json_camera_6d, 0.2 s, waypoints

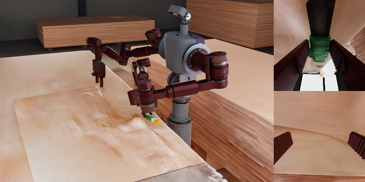R -269 -56 2319, -1 94 35, -41 -32 86, 92. L 62 138 1871, 26 96 -7, 84 -19 51, 33. Camera 837, 0 -94 -34
{"right": {"position": [-0.269, -0.056, 2.319], "rotation": [-0.913, 0.135, -0.385, -0.408, -0.319, 0.855], "gripper": 0.092}, "left": {"position": [0.062, 0.138, 1.871], "rotation": [-0.474, 0.190, 0.860, 0.842, -0.187, 0.506], "gripper": 0.033}}

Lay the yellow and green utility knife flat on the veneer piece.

{"right": {"position": [-0.269, -0.056, 2.319], "rotation": [-0.913, 0.135, -0.385, -0.408, -0.319, 0.855], "gripper": 0.092}, "left": {"position": [0.041, 0.133, 1.882], "rotation": [-0.611, 0.227, 0.758, 0.719, -0.241, 0.652], "gripper": 0.000}}
